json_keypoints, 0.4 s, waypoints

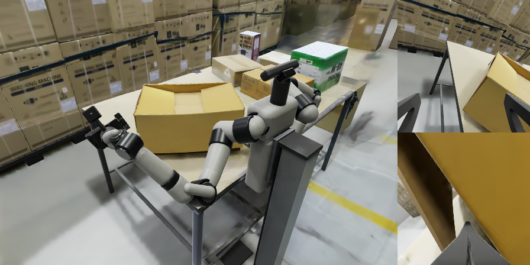R 248 -129 84, 75 66 9, 58 -58 -58, 0. L 336 533 412, 96 -25 -16, -17 -90 40, 88. Camera -473 777 910, 63 -53 -56, -65 -76 0
{"right": {"points": [158.1, -208.4, 73.4, 242.0, -123.6, 89.7, 253.5, -135.2, 78.1]}, "left": {"points": [221.7, 562.4, 431.1, 327.4, 484.0, 433.6, 345.4, 581.2, 390.3]}}

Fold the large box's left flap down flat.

{"right": {"points": [166.6, -176.4, 82.0, 244.0, -85.0, 93.9, 256.4, -96.2, 82.9]}, "left": {"points": [221.8, 562.4, 431.1, 327.2, 483.0, 434.1, 345.6, 582.0, 389.9]}}
